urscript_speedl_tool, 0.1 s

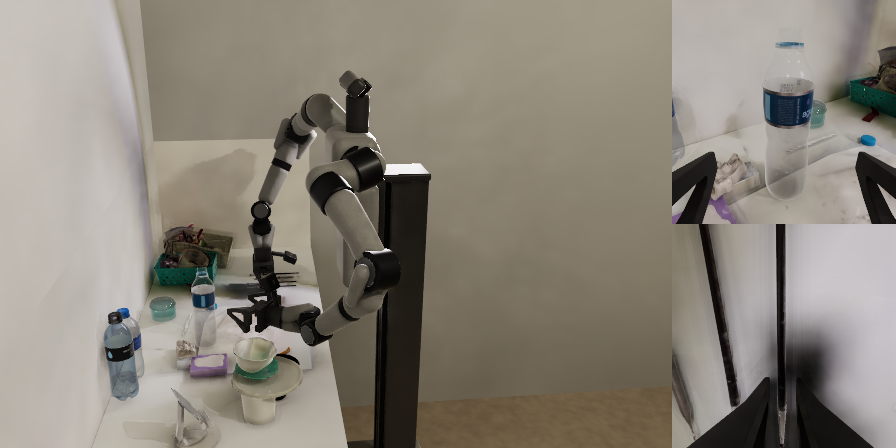R -238 920 1948, 0 100 0, 13 0 -99, 16. L -246 781 1525, -88 -3 48, 48 0 88, 89. Base. Camera 935, 0 34 94, 100 0 0

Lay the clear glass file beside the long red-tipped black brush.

speedl(in_tool([-0.013, -0.008, -0.047, 0.07, 0.01, 0.12]), a=5) # right
rq_move(206) # right
speedl(in_tool([0.000, 0.000, 0.000, 0.00, 0.00, 0.00]), a=5) # left
rq_move(0) # left
set_base([0.000, 0.000, 0.00])
